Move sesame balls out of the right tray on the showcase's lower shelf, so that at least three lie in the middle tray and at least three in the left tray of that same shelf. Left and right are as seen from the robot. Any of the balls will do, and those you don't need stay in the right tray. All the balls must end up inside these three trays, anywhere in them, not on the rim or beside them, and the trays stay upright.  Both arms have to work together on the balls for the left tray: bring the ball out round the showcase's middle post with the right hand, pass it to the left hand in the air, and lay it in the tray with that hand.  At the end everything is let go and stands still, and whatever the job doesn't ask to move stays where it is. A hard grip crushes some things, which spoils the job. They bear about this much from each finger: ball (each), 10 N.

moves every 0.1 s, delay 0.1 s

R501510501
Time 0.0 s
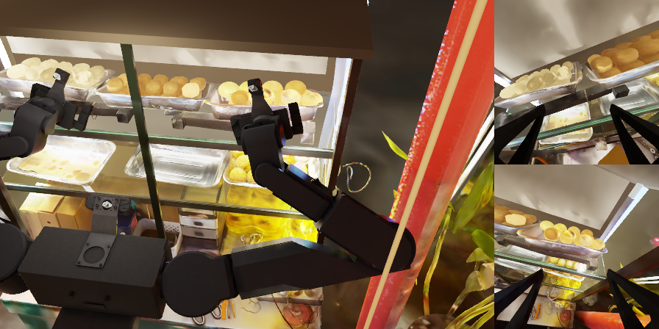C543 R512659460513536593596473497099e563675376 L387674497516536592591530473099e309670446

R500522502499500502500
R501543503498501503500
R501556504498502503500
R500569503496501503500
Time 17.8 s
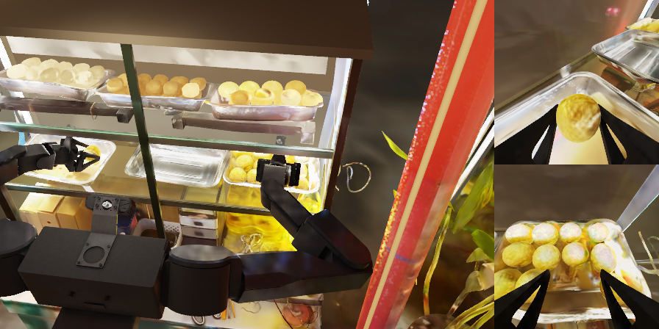C543 R525745504515562577598499482070e558719405 L375754534571544554561500420063e305702447

R503517511496499501491 L498490498502500496511
R505514509 L497479496505500492500
R505509507 L498470493506499486500
R503507505 L496464490506497482500
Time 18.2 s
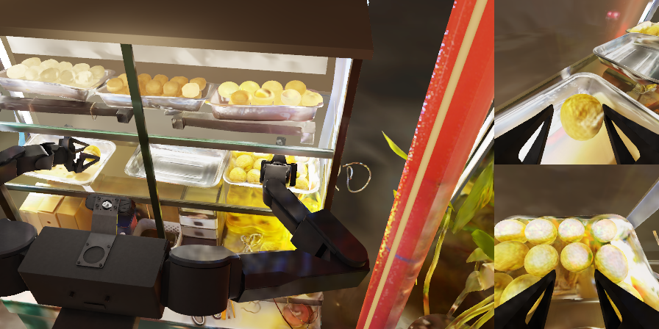C543 R525750507513564575599500483060e557721407 L373749534574535558562499422074e303702445

R502505503 L505469482507499480500
R501504500 L512474477509500479500
R500502499499499500516 L518480467511500480500
R500502499499499500516 L521481460513499481500
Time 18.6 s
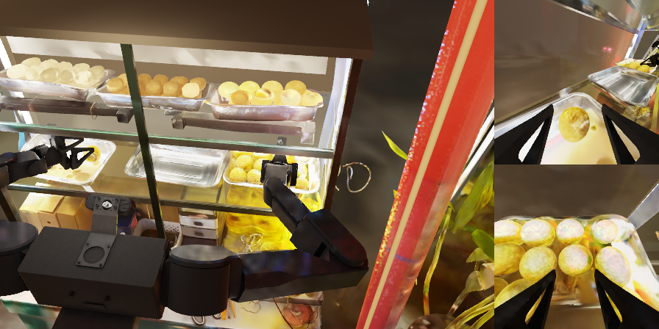C543 R525751508513565575599500483066e557721408 L374738529576504565565492424074e299703439

R503504505500500499494 L526481450513500485500
R505507511501500499487 L529481446513501489500
R504507514501500500492 L533480441510502492500
R503504514 L534482439507502494500
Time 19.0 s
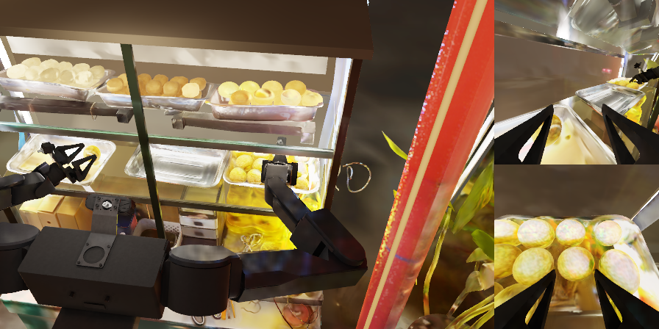C543 R526753511513564576599499484060e556722409 L381733512572481567568497426074e296706434

R503501511 L540489434505505492500
R503500509 L544498433502508491500
R502502506 L546511434498510490500
R502503505 L548515436497511489500
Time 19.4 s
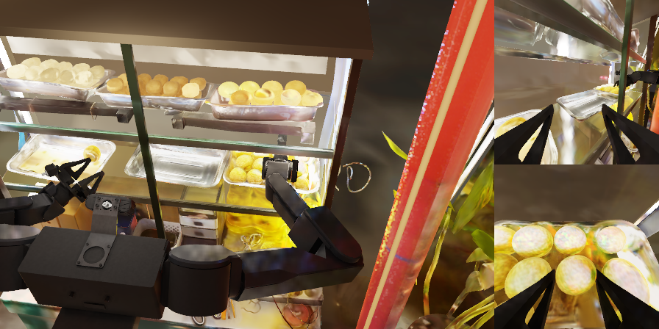C543 R527753515513564576599500484060e555722411 L393732490572470562565497424074e297711433

R501502503 L548519439496512488500
R502502501 L544519442495512488500
R501502500499500500494 L537517451495510490500
R501502500499500500494 L531513458495509491500
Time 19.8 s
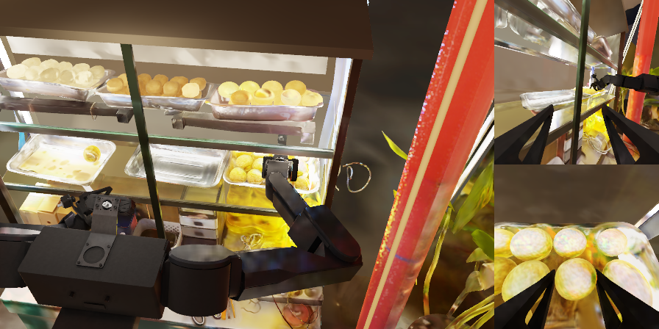C543 R527754516513564576599500484058e555723412 L410741469576462553552487416074e303724438

L523508469497506493500
L517506476497505494500
L509501485498503496500
L503499493
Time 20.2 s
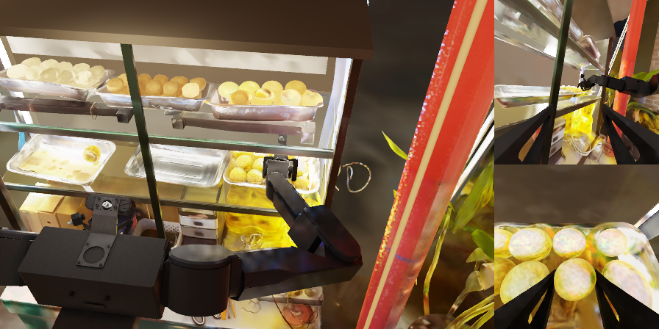C543 R527754516513564576599500484056e555722412 L417744460577459549546482413074e308733440

L500497497
L500497497
L500497497
L500497497
L500497498
L500497499
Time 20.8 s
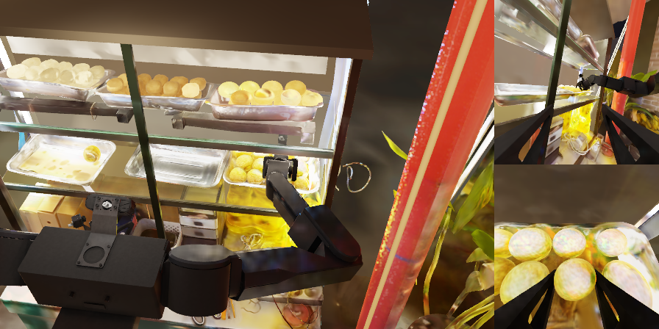C543 R527754516513564576599500484056e555722412 L417744459577459549545482413074e309734440

hold
hold
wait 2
R500495499504500499500
R500490498508500499500
